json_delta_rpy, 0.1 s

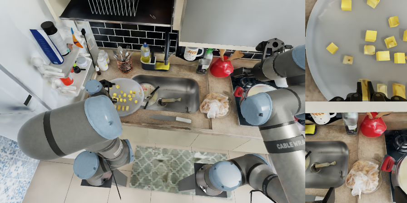R 377 -363 431, 50 1 -87, -1 -100 -2, 88. L 408 325 43, 24 0 -97, 3 -100 0, 12. Camera -99 10 970, 51 3 -86, 7 -100 1

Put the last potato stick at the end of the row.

{"left": {"position": {"x": 0.5, "y": 0.2, "z": -1.5}, "grip": 0.00}}
